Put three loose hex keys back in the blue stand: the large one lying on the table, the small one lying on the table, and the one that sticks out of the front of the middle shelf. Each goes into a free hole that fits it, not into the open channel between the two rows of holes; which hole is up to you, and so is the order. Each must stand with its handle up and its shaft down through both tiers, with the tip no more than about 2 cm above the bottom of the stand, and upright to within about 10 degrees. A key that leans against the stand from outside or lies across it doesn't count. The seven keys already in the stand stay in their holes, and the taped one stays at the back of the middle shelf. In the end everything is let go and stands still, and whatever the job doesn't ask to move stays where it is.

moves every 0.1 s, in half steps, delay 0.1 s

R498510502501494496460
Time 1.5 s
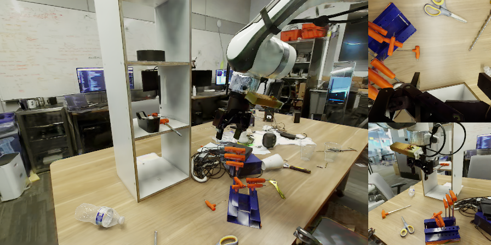C517 R537561396478598496418480447082e601447301

R496518501499486492460
R493536503500472484460
R489550507501460476460
R484558512500454472465
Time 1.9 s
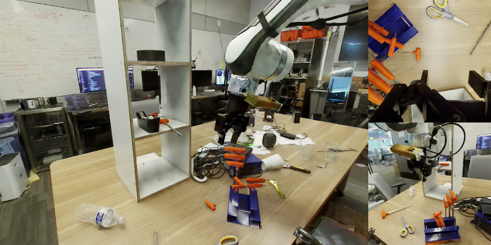C517 R537564395482598495420483442055e599447303

R482560516498450469474
R481562518499450467484
R483560518499448467493
R485560518497448467500
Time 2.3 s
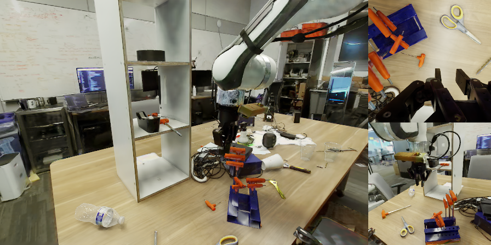C517 R535574396500600494436495423025e591449311

R485560518497448467500
R485564520497450467500
R485566522497450467500
R482570524497450467500
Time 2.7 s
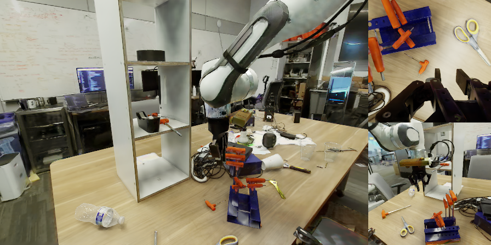C517 R534584397516599496456503410025e582453319

R482574524497450467500
R482578526499450467500
R482580528499450467500
R480582527499448467500
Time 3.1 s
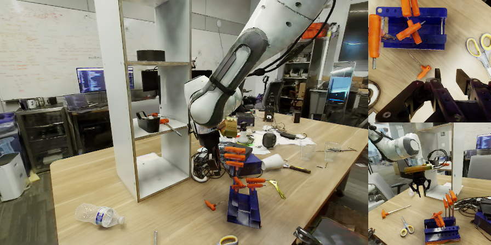C517 R532594398529596500477508403025e574457326

R478584529499450467500
R475586531499450467500
R475588533499450467500
R473590535499450467500
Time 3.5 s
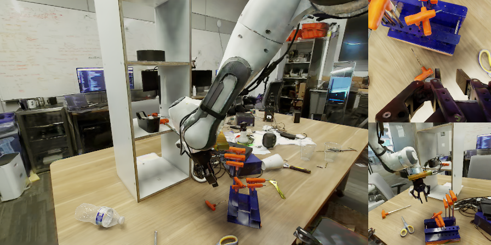C517 R529609400543590510506509401025e562467333

R473590536499450465500
R475584537501452468500
R477574537500458470500
R481562536502464474500
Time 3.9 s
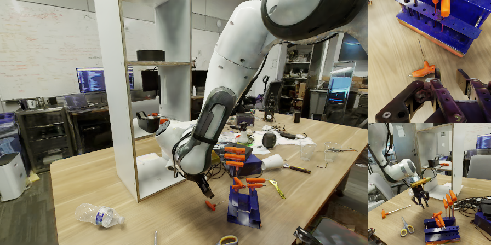C517 R526622402551583521529506405025e552477337

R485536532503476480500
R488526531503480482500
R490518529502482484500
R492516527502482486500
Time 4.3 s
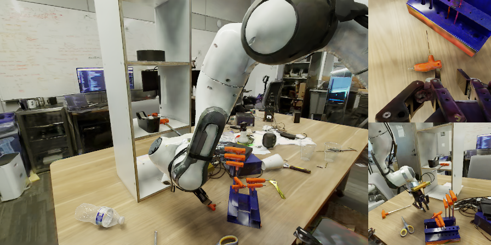C517 R524629404555579526540503408025e546484338

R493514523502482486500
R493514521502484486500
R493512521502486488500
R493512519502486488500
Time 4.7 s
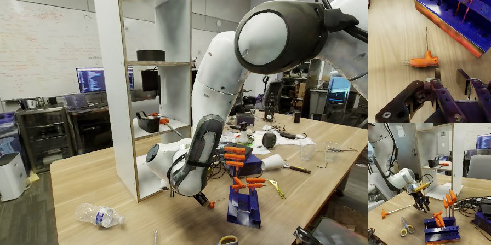C517 R523633405556577530546501411025e544488339

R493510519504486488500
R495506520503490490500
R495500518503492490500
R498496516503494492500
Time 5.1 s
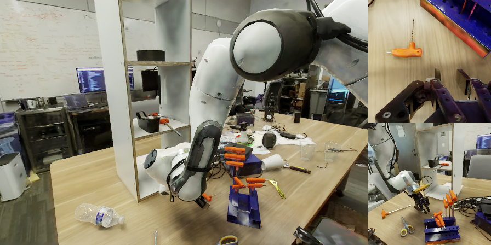C517 R523635405556576532549500413025e542490339

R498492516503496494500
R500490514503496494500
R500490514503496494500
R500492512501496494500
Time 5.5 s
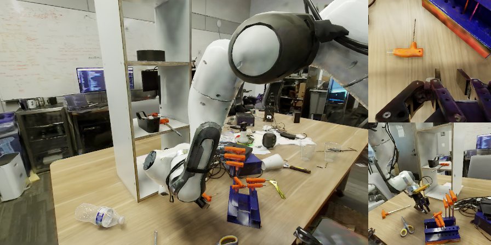C517 R523635407557575533550500413025e542491339

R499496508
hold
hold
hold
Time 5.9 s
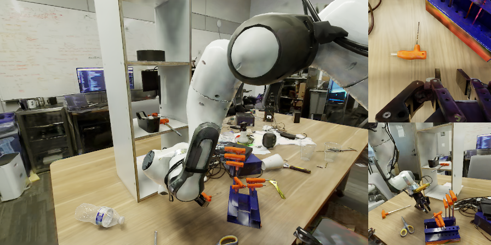C517 R522634408558574534551499414025e541491339

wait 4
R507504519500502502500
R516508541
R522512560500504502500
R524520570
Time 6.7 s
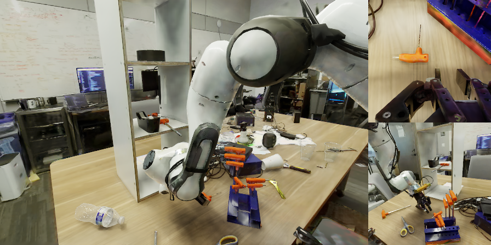C517 R524634411559573534551500414025e541492340

R524524574
R520528572499504504500
R511526552
R506526545
